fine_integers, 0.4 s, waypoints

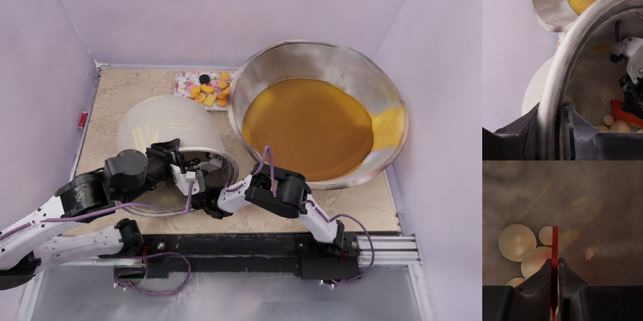R 270 175 72, 94 31 -17, 6 -62 -78, 5. L 186 134 324, 70 -62 -35, -53 -12 -84, 19. Camera -172 10 965, 45 -4 -89, -1 -100 4
26961,17494,7244,-18745,5856,-13417,539,18591,13405,32408,-14642,19205,-16401,1867

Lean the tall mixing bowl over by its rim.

25752,20750,9377,-16069,7988,-10675,0,18582,13418,32406,-14652,19196,-16406,0
